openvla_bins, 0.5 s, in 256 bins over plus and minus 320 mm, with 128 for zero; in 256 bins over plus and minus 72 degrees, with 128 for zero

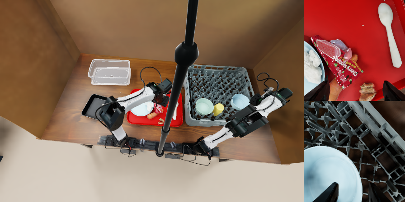R 659 9 915, 20 -1 98, 74 65 -14, 32. L 68 5 940, 22 23 95, 89 36 -29, 55. Camera 992, 1 -47 -88

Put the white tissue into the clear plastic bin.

128 128 128 128 128 128 87 99 135 137 122 111 117 151
